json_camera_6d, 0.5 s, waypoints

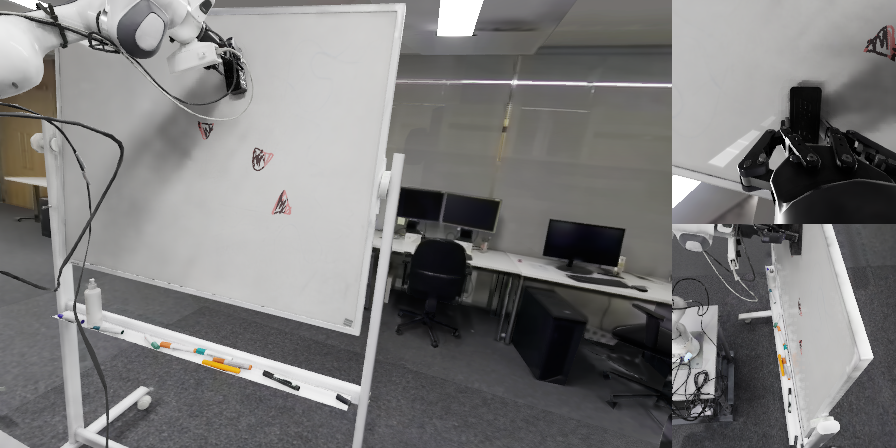R -299 -446 870, 30 12 95, -95 10 29, 51. Camera 702, 11 -97 -20
{"arm": {"position": [-0.299, -0.446, 0.870], "rotation": [0.056, 0.989, -0.139, -0.952, 0.095, 0.291], "gripper": 0.051}}

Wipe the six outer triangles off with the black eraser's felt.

{"arm": {"position": [-0.260, -0.386, 0.879], "rotation": [0.073, 0.989, -0.126, -0.957, 0.105, 0.269], "gripper": 0.012}}
